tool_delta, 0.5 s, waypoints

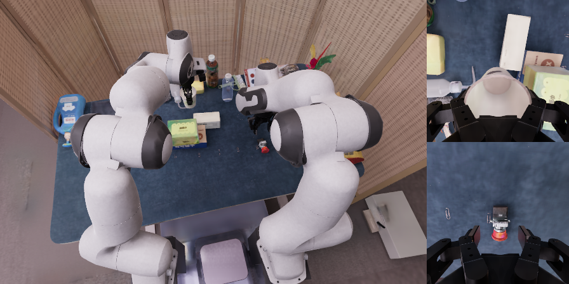R 203 1000 573, 7 97 -25, 96 0 27, 54. L -128 909 697, 1 100 -2, 21 -2 -98, 66. Camera 1101, -2 89 46, 100 2 0

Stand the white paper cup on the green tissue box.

R500500500500500500501 L456589464501499501501
